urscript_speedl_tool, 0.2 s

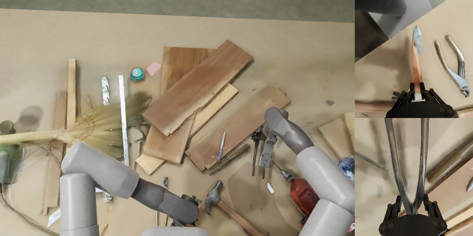R 358 1110 472, 4 99 16, -98 1 21, 47. L 33 1118 159, 4 100 5, -85 1 53, 12. Camera 1170, 0 89 46, 100 0 0

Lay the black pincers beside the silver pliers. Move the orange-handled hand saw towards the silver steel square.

speedl(in_tool([-0.005, -0.001, -0.009, 0.00, 0.00, 0.00]), a=5) # right
rq_move(245) # right
speedl(in_tool([-0.002, 0.002, 0.001, -0.01, -0.01, 0.01]), a=5) # left
rq_move(255) # left
